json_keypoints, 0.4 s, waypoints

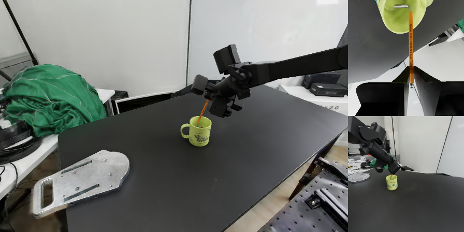R 534 -65 193, 73 -25 -63, 57 74 36, 5. Camera 118 369 493, 70 -46 -55, -54 -84 1
{"arm": {"points": [446.2, -35.4, 269.1, 527.0, -74.9, 188.6, 541.4, -56.1, 197.8]}}

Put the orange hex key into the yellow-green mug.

{"arm": {"points": [444.1, -33.5, 248.0, 526.2, -71.5, 168.5, 537.6, -56.7, 175.8]}}
